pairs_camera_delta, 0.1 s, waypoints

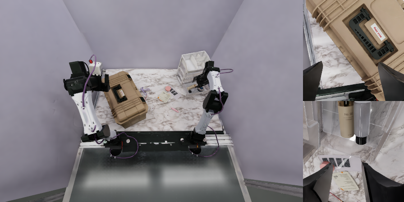R 394 -152 1020, 3 17 99, 42 89 -16, 45. L -310 -94 719, 10 -26 96, 99 14 -7, 86. Camera 953, 1 -49 -87

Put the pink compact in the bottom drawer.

R: position x=-21 y=+5 z=-14 rotation rx=+1.9 ry=+2.5 rz=-0.1 grip=+5 | L: position x=+0 y=+1 z=+1 rotation rx=+0.0 ry=-0.1 rz=+0.0 grip=+1
